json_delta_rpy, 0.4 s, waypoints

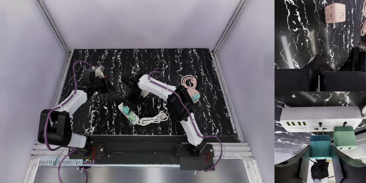R 223 73 83, -20 19 -96, -72 -69 1, 41. L 338 162 120, 56 -57 -60, -13 -77 62, 0. Camera -161 1 955, 50 2 -87, 1 -100 -2

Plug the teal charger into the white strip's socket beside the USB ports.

{"right": {"position": {"x": 0.6, "y": -5.0, "z": -26.0}, "rotation": {"roll": -1.9, "pitch": 0.2, "yaw": 0.0}, "grip": 0.29}, "left": {"position": {"x": -0.2, "y": -0.2, "z": 0.0}, "rotation": {"roll": -0.1, "pitch": 0.0, "yaw": -0.1}}}
